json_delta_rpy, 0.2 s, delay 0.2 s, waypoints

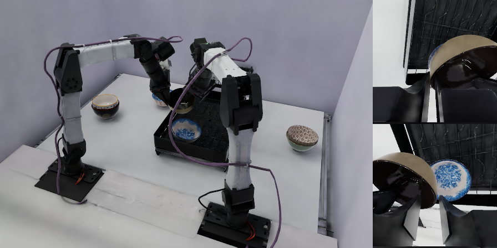R 298 -43 221, 35 26 -90, -22 -91 -35, 30. L 297 53 204, 33 -25 -91, 26 -90 34, 6. Camera -584 -359 820, 75 29 -60, 36 -93 0

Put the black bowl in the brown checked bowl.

{"right": {"position": {"x": 2.1, "y": -3.1, "z": -8.0}, "rotation": {"roll": -1.3, "pitch": -0.2, "yaw": -0.6}, "grip": 0.35}, "left": {"position": {"x": 0.9, "y": -0.9, "z": 0.5}, "rotation": {"roll": 0.0, "pitch": -0.1, "yaw": 0.5}, "grip": 0.00}}
